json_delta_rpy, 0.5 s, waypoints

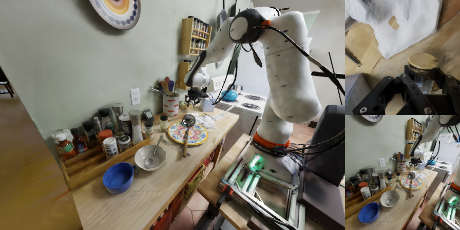R 580 -160 70, 17 -5 -98, 76 64 10, 46. Camera 7 633 457, 63 -63 -45, -69 -73 5

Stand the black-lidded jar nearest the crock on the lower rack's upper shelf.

{"arm": {"position": {"x": 14.4, "y": 2.4, "z": -42.4}, "rotation": {"roll": 1.8, "pitch": -6.8, "yaw": -25.3}, "grip": 0.07}}
